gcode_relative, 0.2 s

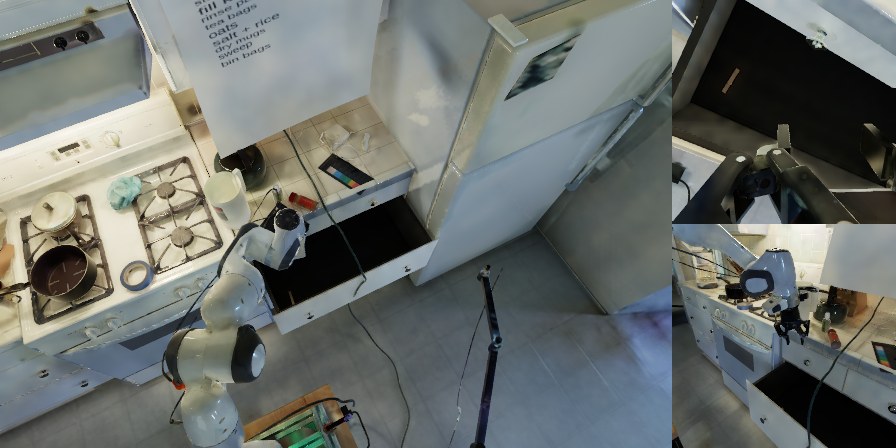R 590 -397 30, 22 -8 -97, 47 -86 18, 56. Camera -61 -250 1436, 42 -20 -89, -43 -90 0

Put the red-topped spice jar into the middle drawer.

G91 G1 X26.9 Y-24.5 Z25.8 A-2.9 B-2.1 C6.4 S56.3
